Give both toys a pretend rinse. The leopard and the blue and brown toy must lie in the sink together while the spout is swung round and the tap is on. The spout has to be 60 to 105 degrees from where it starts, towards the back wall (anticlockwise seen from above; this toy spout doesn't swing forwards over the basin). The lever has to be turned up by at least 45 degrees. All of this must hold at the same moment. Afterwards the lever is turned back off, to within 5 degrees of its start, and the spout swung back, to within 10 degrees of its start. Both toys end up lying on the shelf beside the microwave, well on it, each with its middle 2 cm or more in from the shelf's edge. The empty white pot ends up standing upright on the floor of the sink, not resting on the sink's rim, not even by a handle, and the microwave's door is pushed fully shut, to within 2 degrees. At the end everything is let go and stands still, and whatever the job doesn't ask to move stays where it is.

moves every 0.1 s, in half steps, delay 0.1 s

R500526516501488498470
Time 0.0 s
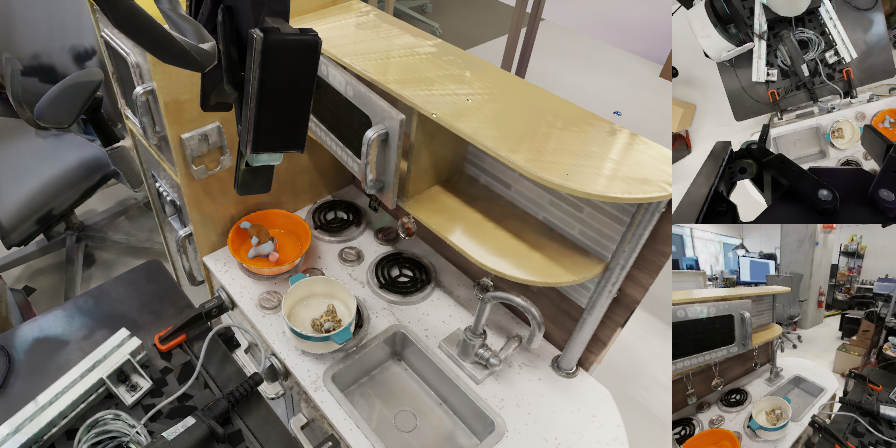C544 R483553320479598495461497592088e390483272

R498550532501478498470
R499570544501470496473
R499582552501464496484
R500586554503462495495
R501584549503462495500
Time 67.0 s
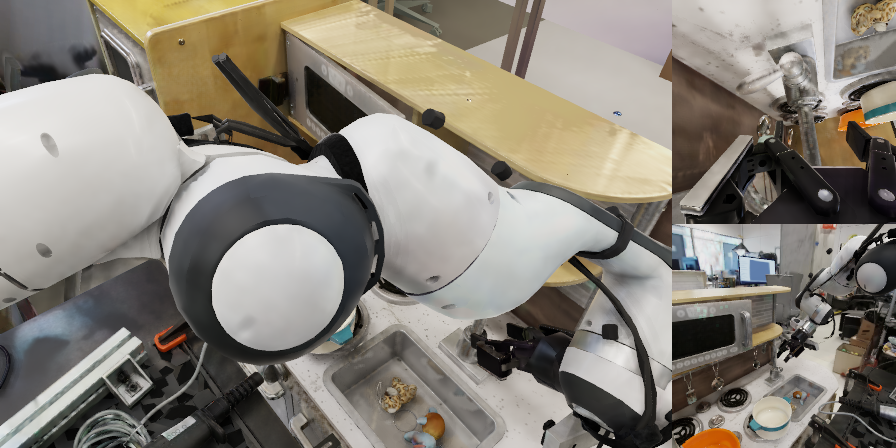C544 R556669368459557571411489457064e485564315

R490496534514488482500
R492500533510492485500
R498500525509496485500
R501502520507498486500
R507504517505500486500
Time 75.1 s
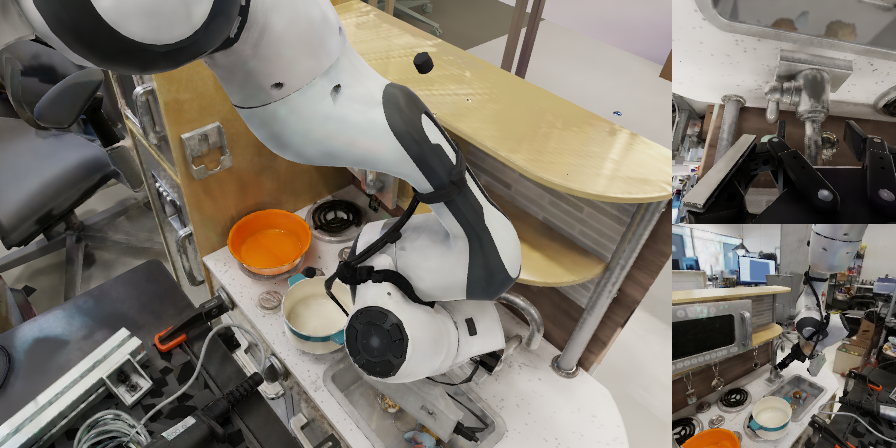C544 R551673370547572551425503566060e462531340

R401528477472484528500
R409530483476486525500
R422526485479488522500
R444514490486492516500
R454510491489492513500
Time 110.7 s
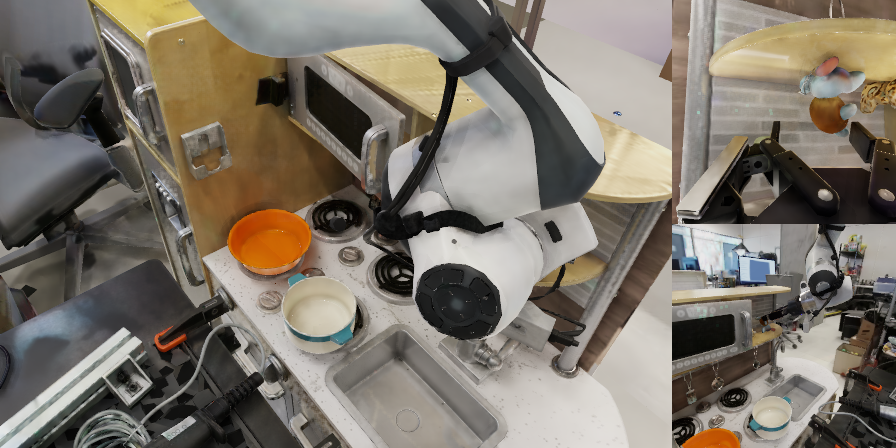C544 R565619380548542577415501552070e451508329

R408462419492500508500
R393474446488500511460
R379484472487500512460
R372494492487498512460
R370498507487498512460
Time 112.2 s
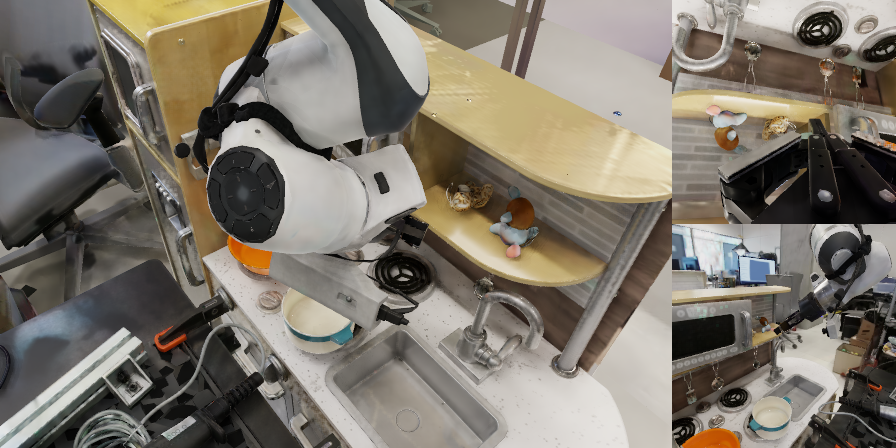C544 R517621382542567562417501555000e429489318

R423498560488504509500
R432498563488506509500
R456496547491506506500
R486498549495506505500
R510502547497506505500
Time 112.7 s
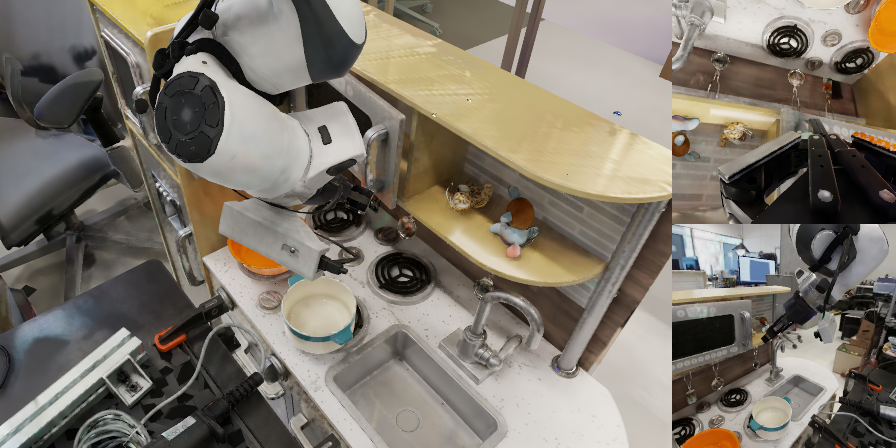C544 R504621393538573557416501555000e425490321

R524506543497508505500
R531512537497506505500
R537514530497506505500
R539514523497504503500
R532512512497504503500
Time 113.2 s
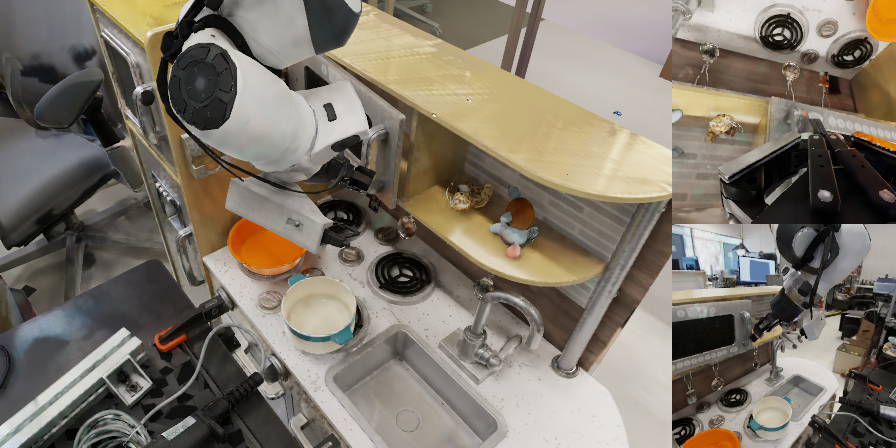C544 R507620400538573556417501556000e426492325

R529510509
R525508510
R525506510e502514522
R526506512e502514522
R524506512
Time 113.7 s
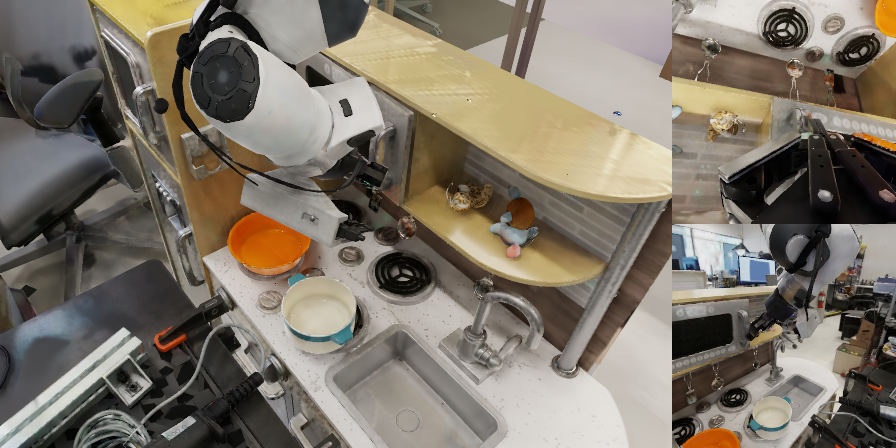C544 R510621402538574556417501555000e427494327

R521506511
R518506506
R515506502
R513506501
R510504499
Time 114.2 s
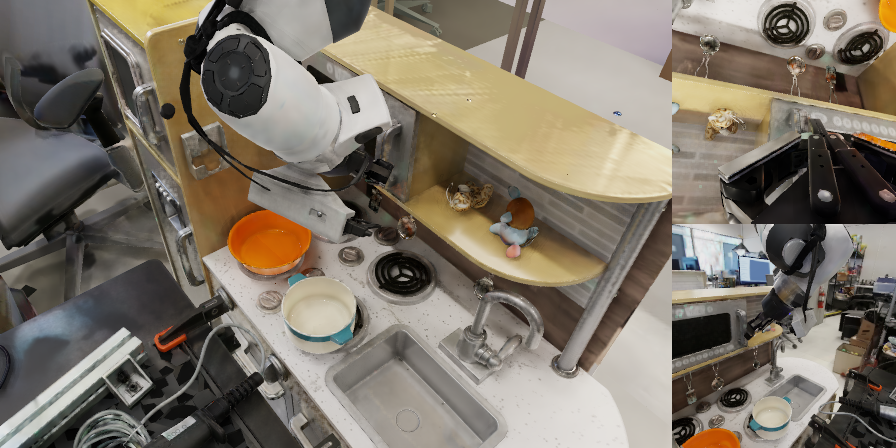C544 R512621403538574556417501556000e427495329

R510504499
R510504497
R510504497
R508504498
R506502500
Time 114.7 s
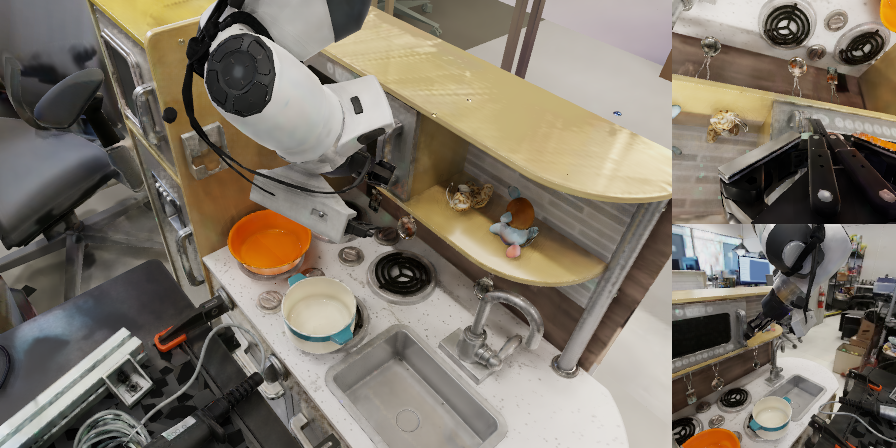C544 R513622403538575555418500557000e428495330

R503498503
R503496503
R501496504
R501496504
R501496504
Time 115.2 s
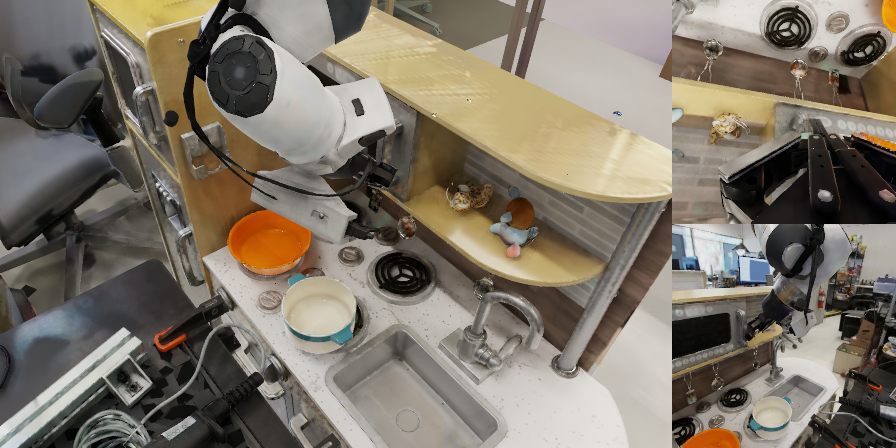C544 R513622403538575554418500557000e427495330

R501496504
R501496504
R501496504
R501496504
R481504484497494503500
R459514463489486505500
R443520449484482508500
R436546436478478512532
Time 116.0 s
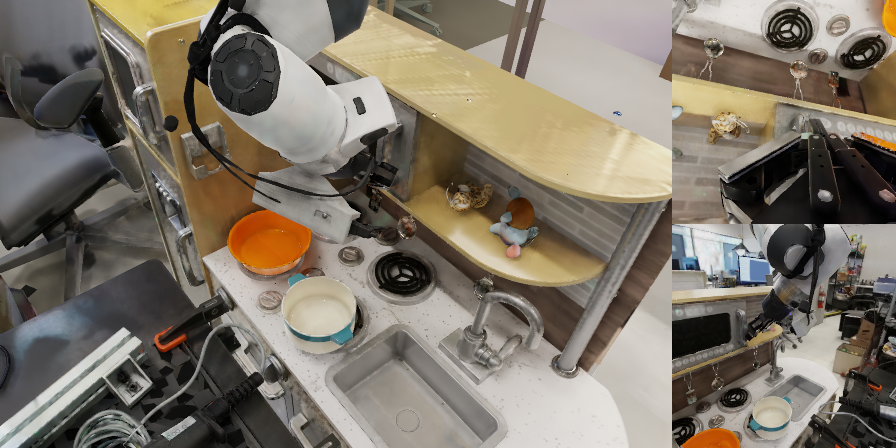C544 R512623402536577553415503553000e428495330

R436564428477476514532
R443566434479480514529
R459578440479480514519
R470590450479478516509
R476600457479478516500
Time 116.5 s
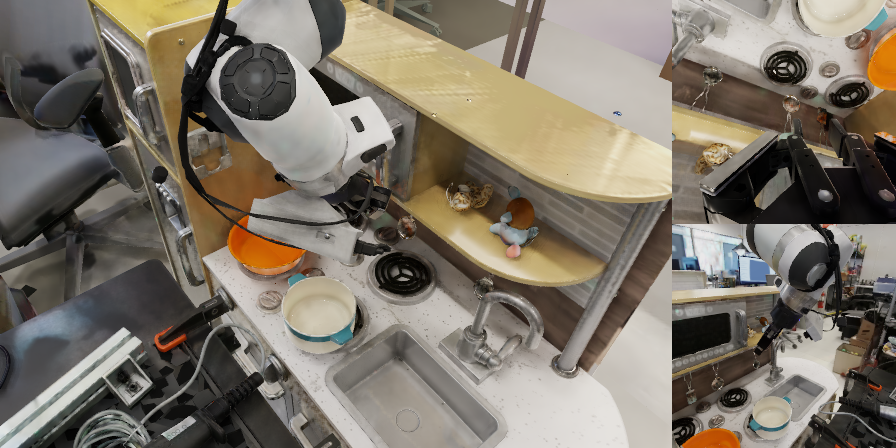C544 R507632393526585546409506541032e430497331

R481612458480478518500
R484614461480480518500
R487608466481480515500
R488584476487486514500
R487574481489488513500
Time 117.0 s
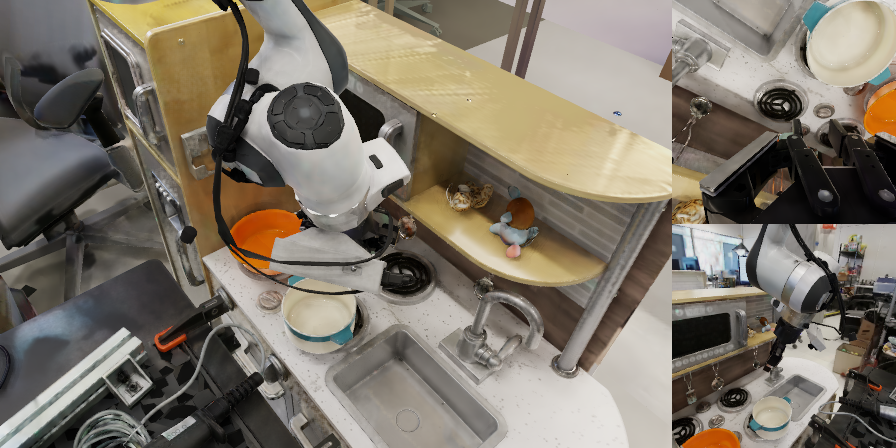C544 R508649388516592537404505529032e434503337

R485562483491490513500
R485556481491490513500
R485550481492492510500
R484546479494494510500
R483540482495494512500
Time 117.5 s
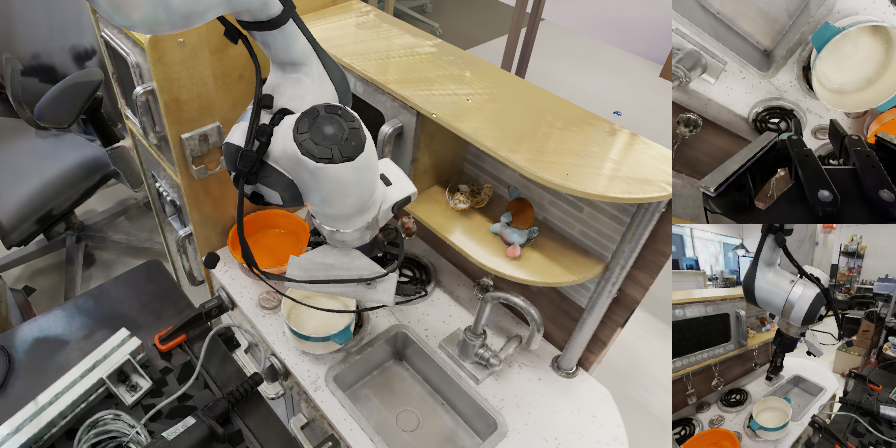C544 R509657387512594532403505523032e437509341

R483538482495494512500
R483534482497494511500
R482534480497496511500
R482532480497496511500
R481526482499498511500
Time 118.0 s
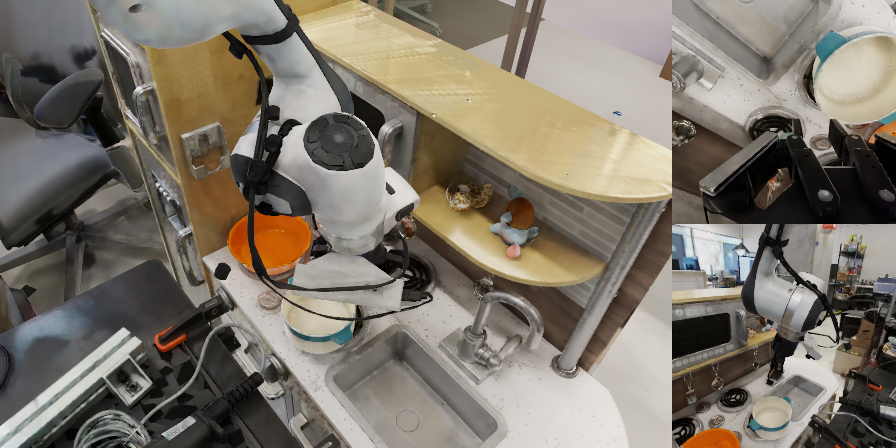C544 R509661386510595529402504520032e438512343

R481520484498498509500
R479516485500500508500
R479512485500500508500
R479512485500500508500
R479512485501500510500
R479512485500500508500
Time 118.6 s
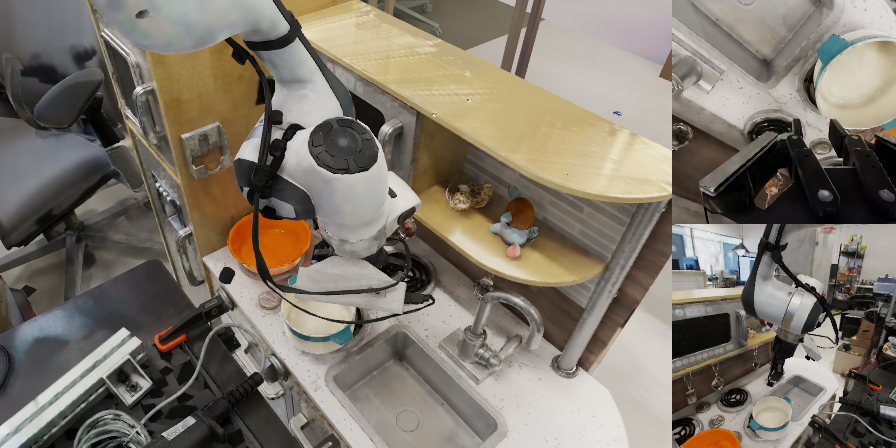C544 R509662386508595529402503519032e439513344

R484508486500500506500
R487502489
R489498497
R492496502
R495494503
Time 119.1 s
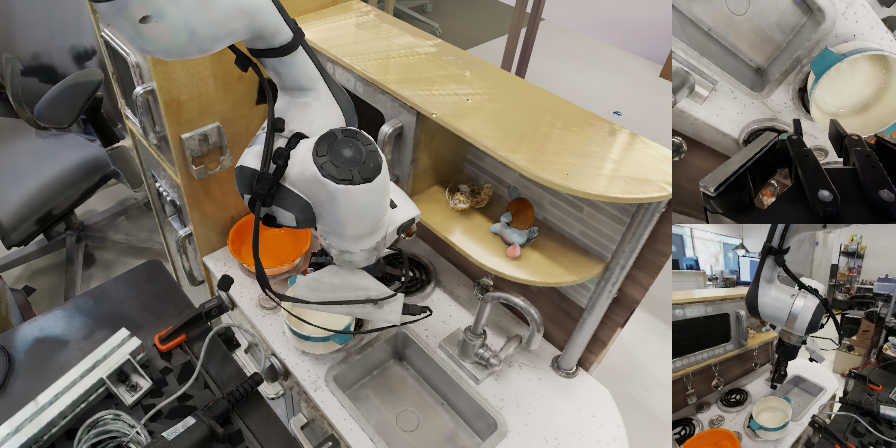C544 R507664383506596528402500519032e440513344

R497494503
R501492502
R500492500
R500494500
R499496498
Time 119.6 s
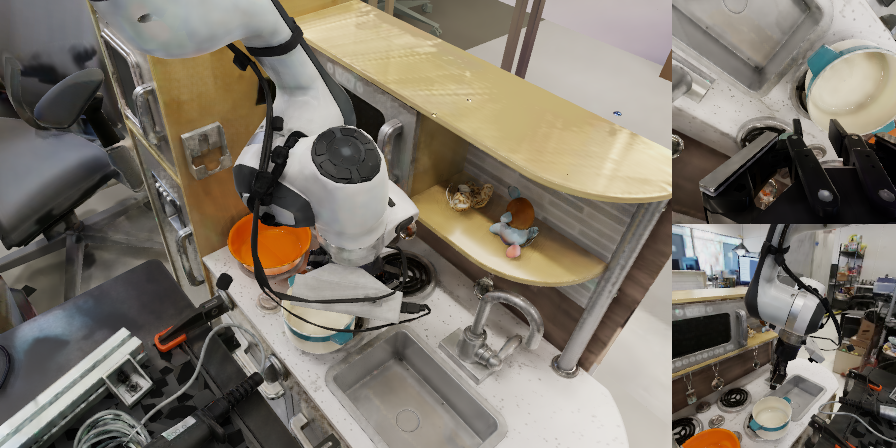C544 R507663384505596529402500519032e440513344

hold
hold
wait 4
R502520506500488500500
R503538512500478500500
R503566512500478500500
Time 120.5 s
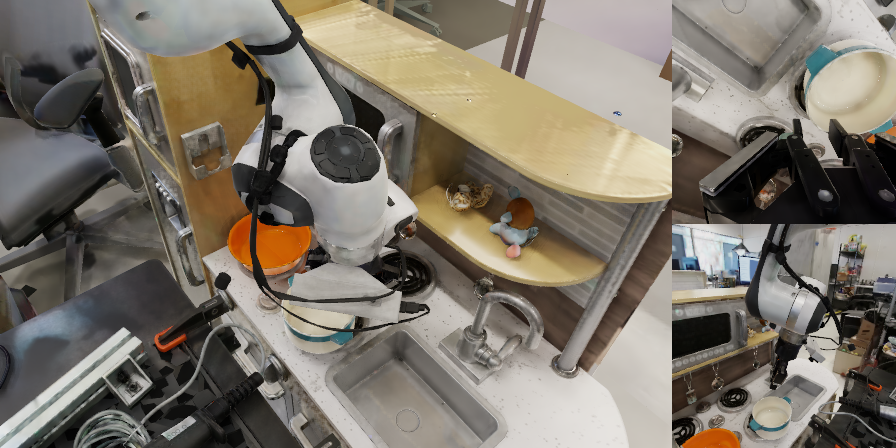C544 R506664384504596529401500516032e440513344

R509590510500482500500
R513582509500490500500
R513576511501494498500
R514566513
R514554515
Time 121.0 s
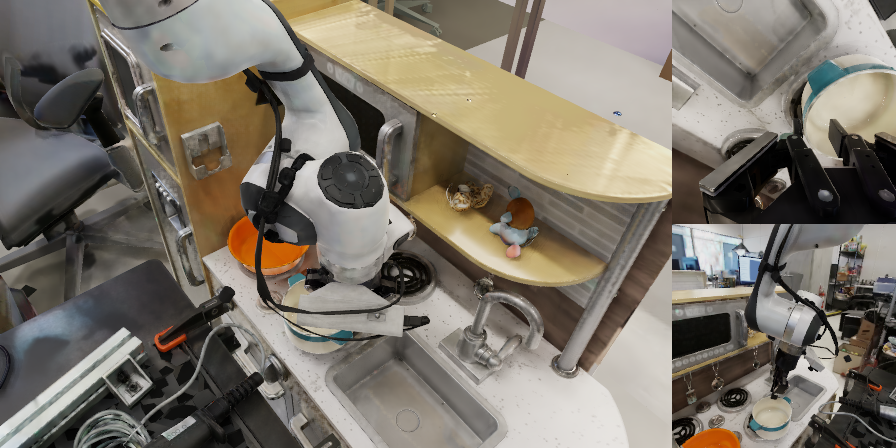C544 R505674384502596528401499510032e444519346

R516546512
R515538510
R515534510
R515528509
R513524509
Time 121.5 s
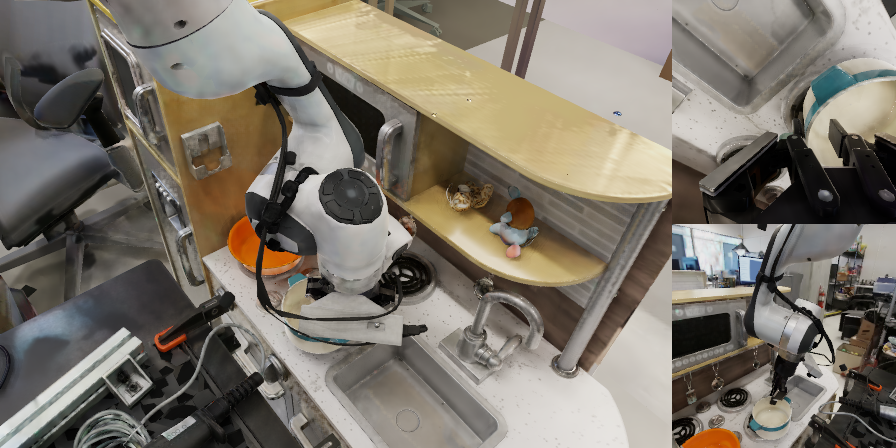C544 R505678384502596529400499510032e445523348

R512520507501498498468
R512518507501498498468
R512518507501498498471
R512518507501498498482
R510518506501498498492
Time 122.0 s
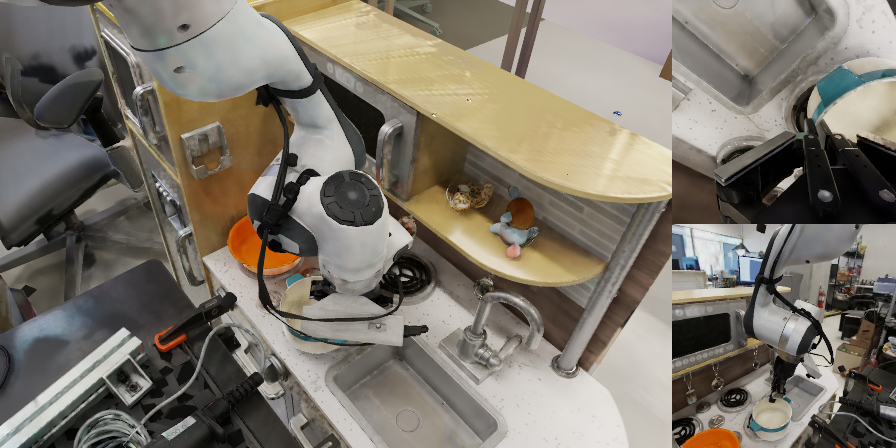C544 R506679385502596529400499510004e445524348

R507516502
R504516499
R501514498
R499514496
R499514496
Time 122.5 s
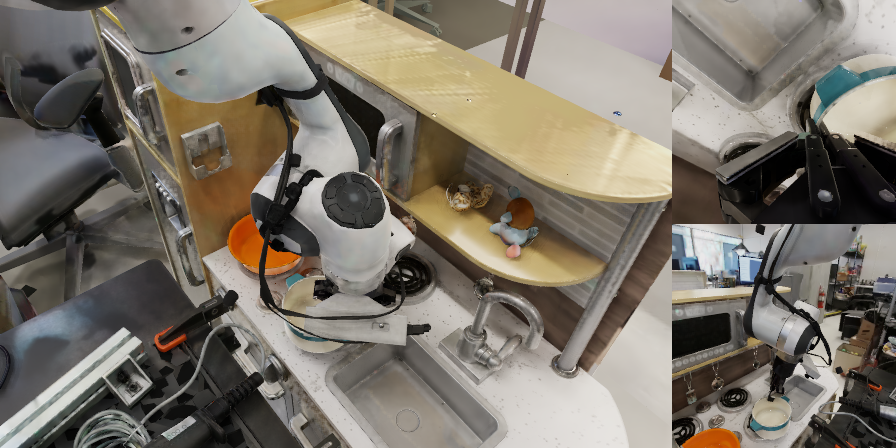C544 R507679386503595530400500509004e446525348

R499514496
R499514496
R499508496
R499502496
R499480496
R499458496
R497460497
R497460497
R491464496
R486468495
R486472493
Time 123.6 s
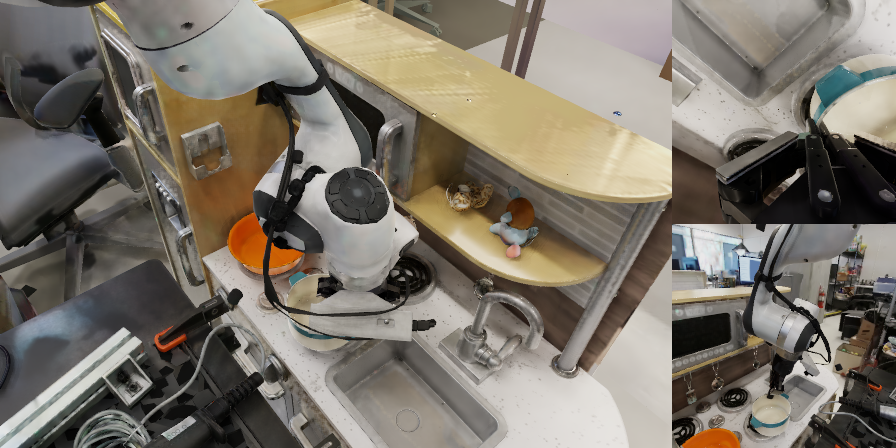C544 R509678386504595530400502508004e445523348

R486472493
R486474495
R487480497
R491488498
R495496497
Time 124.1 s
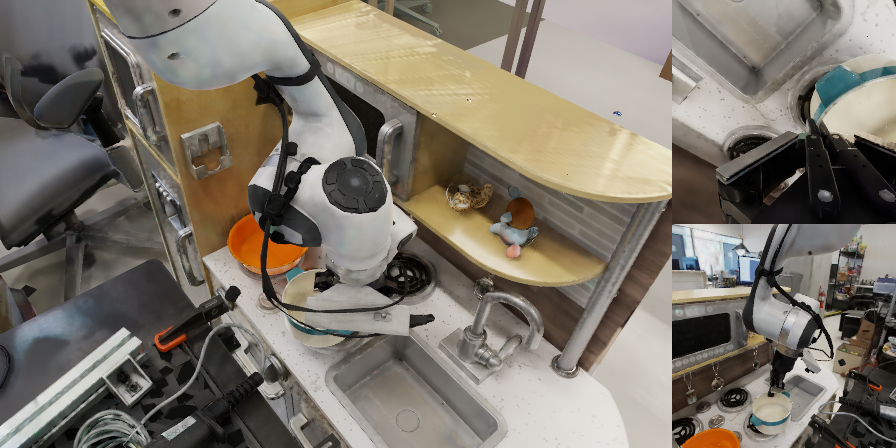C544 R507674386503596529400500509004e444521347

hold
R504506499
R504506501
R505506503
R505506503
R505506503
R505506503
R505506503
R505506503
R526506481500508500496
R545504457500518500496
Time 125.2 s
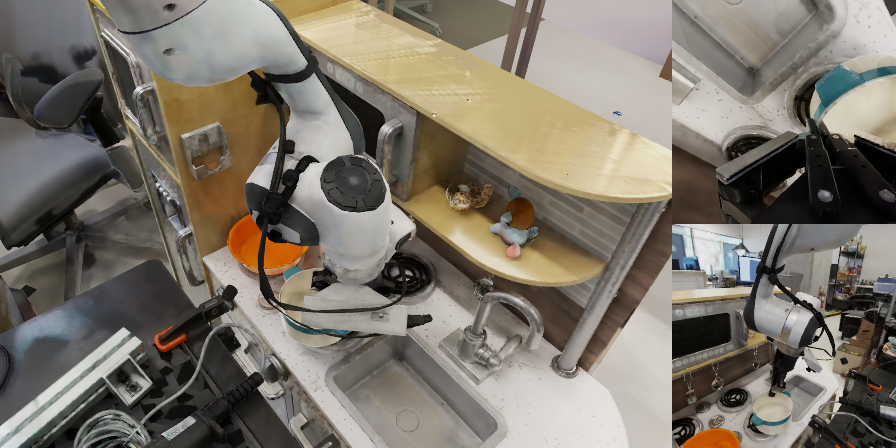C544 R507674385503596529400500509004e444520347

R561504441500526500496
R570502430502530499496
R570500430502532499496
R568500435504532501496
R566500437504534501496
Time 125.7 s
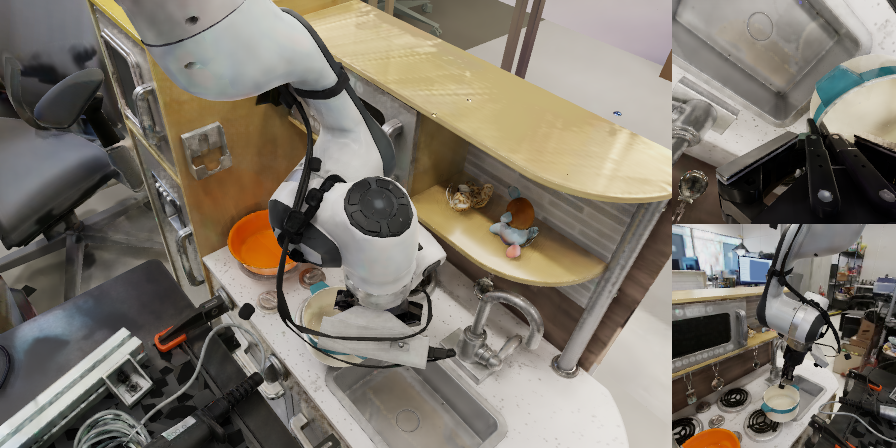C544 R519674372507596527403500525004e449521344

R566500437504534499496
R564500438502534499496
R566502437502534499496
R566502437502534499496
R567504439502532499496
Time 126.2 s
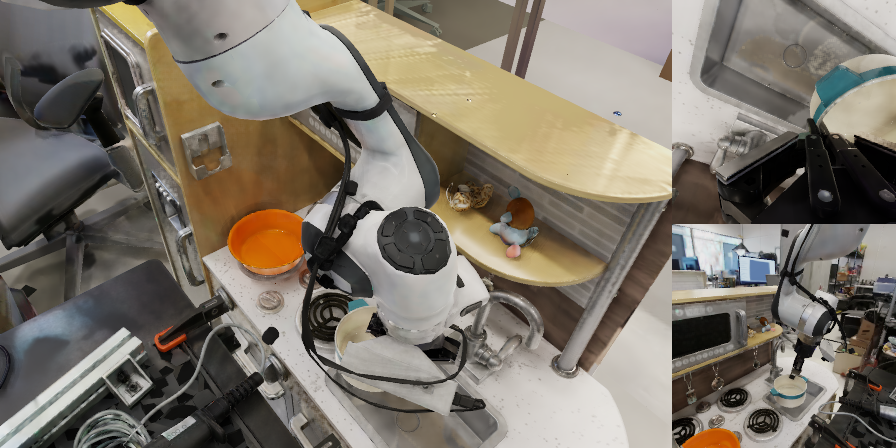C544 R531674358512596525410500543004e454523341

R561526442502530499496
R559546447504528499496
R544548464502522499496
R530570480502514499496
R517580495502510499496
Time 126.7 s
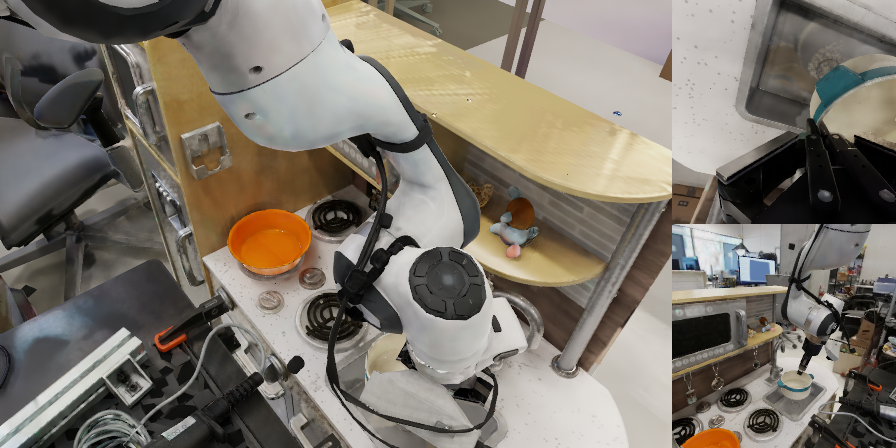C544 R540679348515596524417500555004e460529340

R510572506501506498496
R506570509
R506562509
R510554506
R511546503
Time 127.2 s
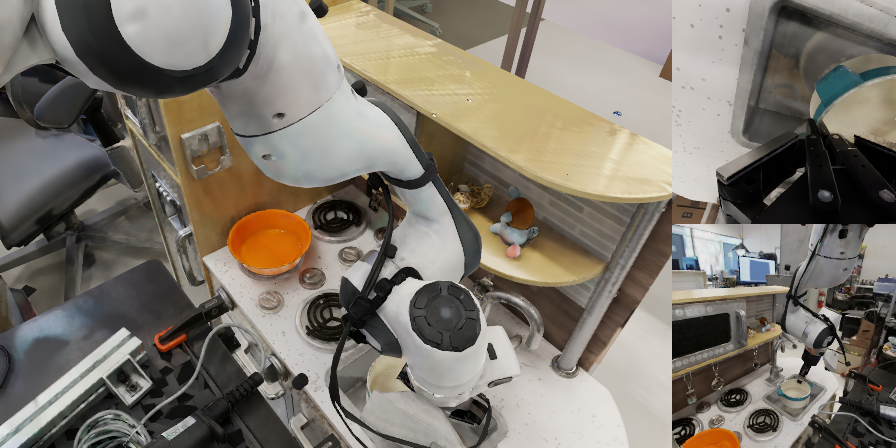C544 R539691348515596523418499557004e463539342

R511538501
R511526501
R509522502
R507520502
R507520502
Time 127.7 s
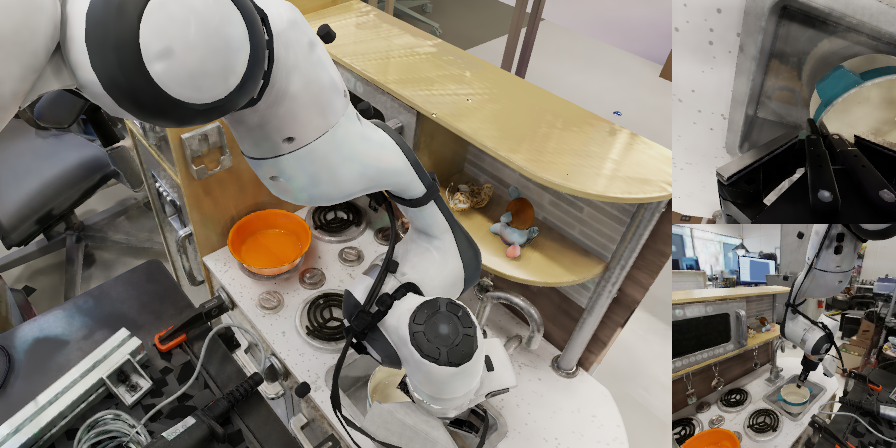C544 R540696348515596523418499557004e464544343

R505522503
R504524501
R504518501501500496528
R504512501501500496528
R506506500501500496526
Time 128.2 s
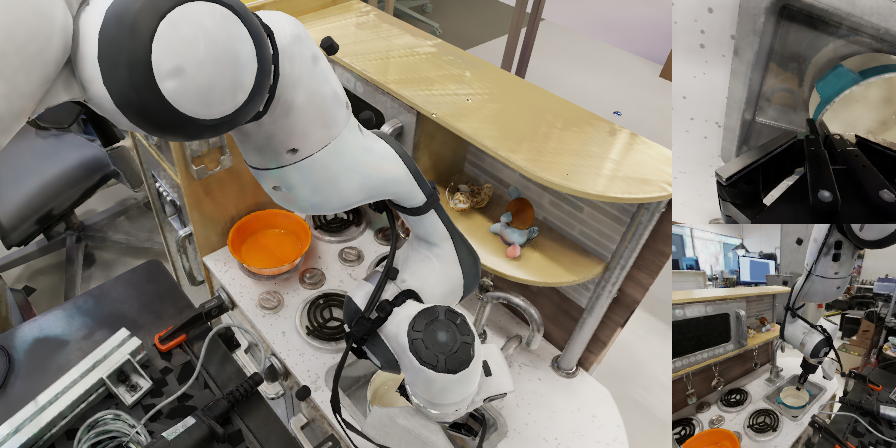C544 R540699349515596523418499557016e465546343

R504504501501500496516
R504504499501500498506
R503504497
R503502495
R501500498
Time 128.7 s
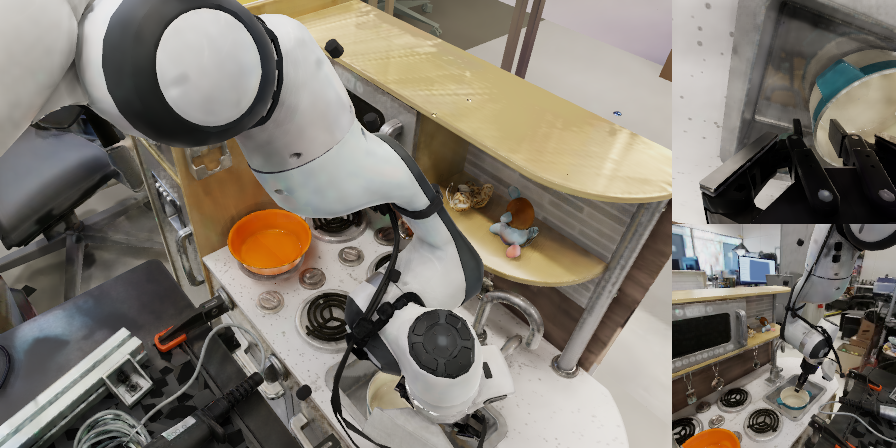C544 R541700349516596525418499557032e466547342

R500500500
hold
hold
hold
hold
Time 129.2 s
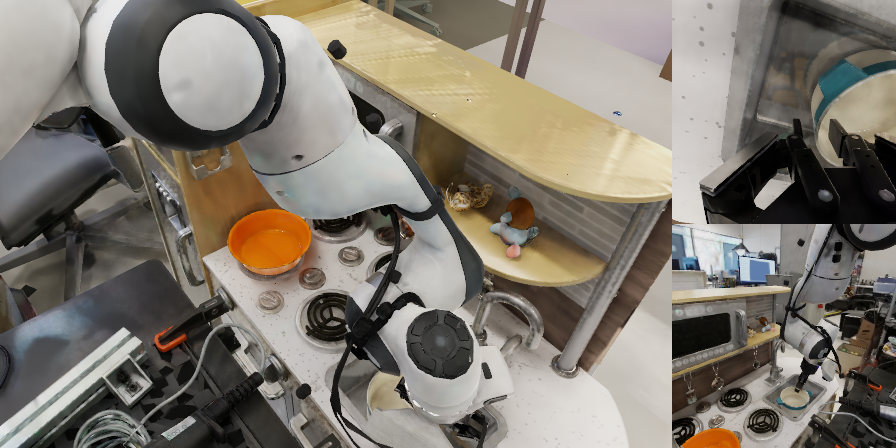C544 R541700349516596524418500557032e466546342

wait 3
R499452498
R499402498
R498356499500500500538
R489322499501502502538
R479356499501504504534
R467356498502504506525
R461356494502502508515
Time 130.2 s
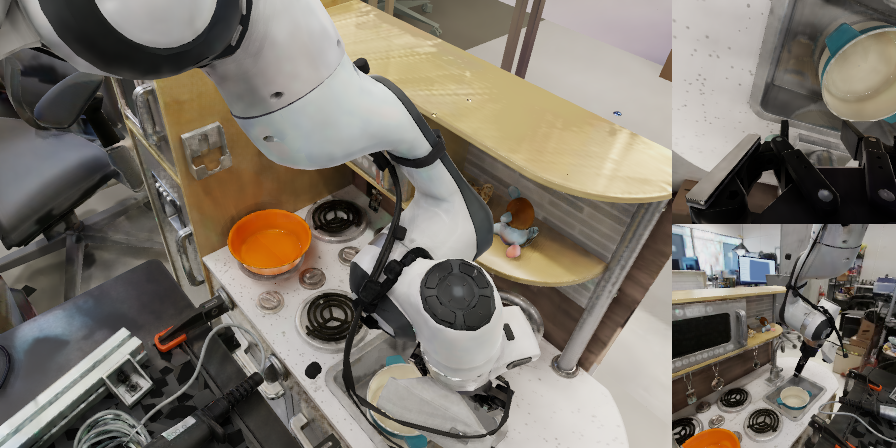C544 R545679350520595524418503556060e461532341

R462392489500502508505
R463426493503502510500
R462462496504502509500
R465486493503502510500
R469496494503502510500
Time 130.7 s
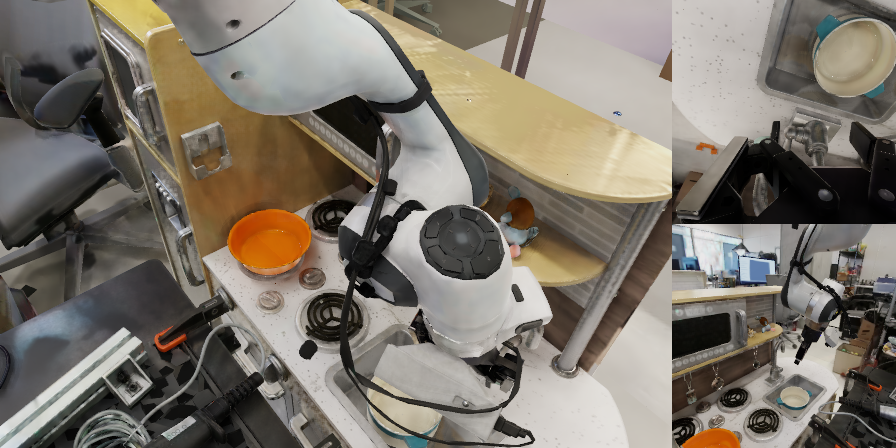C544 R544664349520595523418504557070e455519338

R474496496503502510500
R482492501502502508500
R490488501
R495490503
R499494502
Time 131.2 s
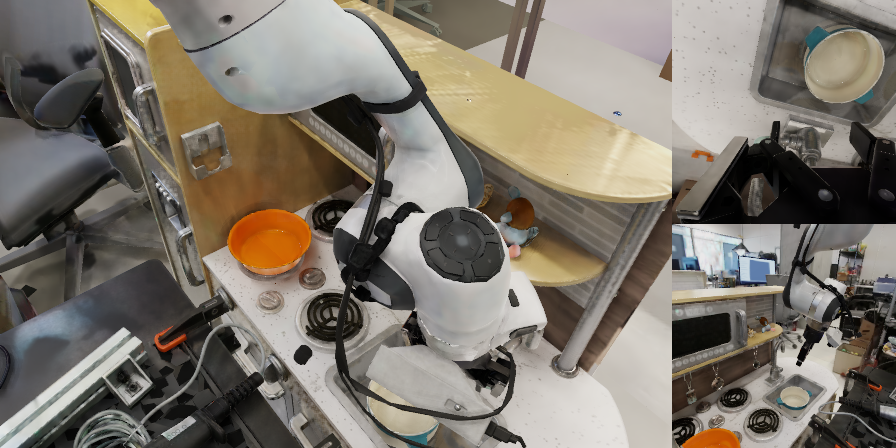C544 R541664349517596524418500557070e454518338

hold
hold
R502504499
R502504499
R502504499
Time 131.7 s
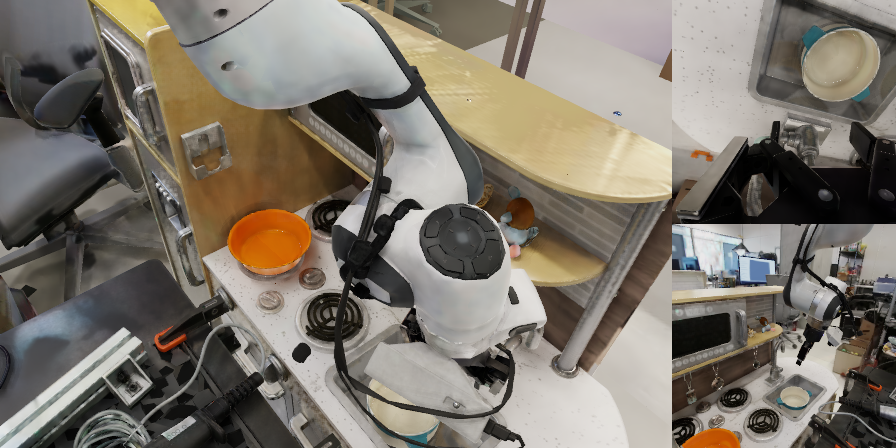C544 R540663349517596524418500558070e454517337

R502504499
R502504499
R502504499
R502504499
R502504499
